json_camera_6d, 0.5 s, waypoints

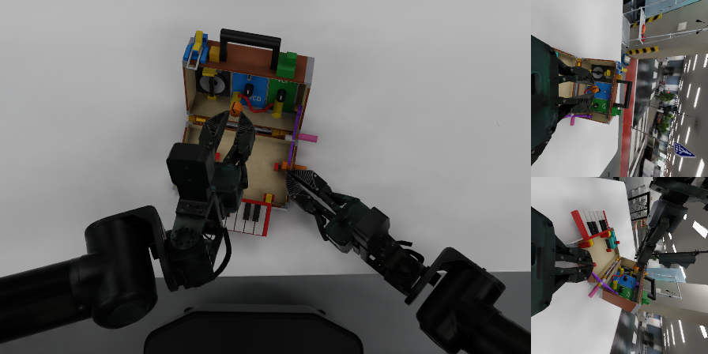R 45 -2 821, -68 -61 41, 70 -70 13, 0. L -51 -94 733, 17 -77 61, 98 10 -14, 19. Camera 843, 2 -17 -98
{"right": {"position": [0.045, -0.002, 0.821], "rotation": [-0.209, -0.375, -0.903, 0.702, -0.701, 0.128], "gripper": 0.000}, "left": {"position": [-0.051, -0.094, 0.733], "rotation": [-0.048, -0.626, -0.779, 0.984, 0.103, -0.143], "gripper": 0.019}}

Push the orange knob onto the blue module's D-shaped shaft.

{"right": {"position": [0.049, 0.005, 0.832], "rotation": [-0.227, -0.392, -0.892, 0.702, -0.700, 0.129], "gripper": 0.000}, "left": {"position": [-0.035, -0.122, 0.746], "rotation": [-0.104, -0.576, -0.811, 0.984, 0.060, -0.169], "gripper": 0.000}}
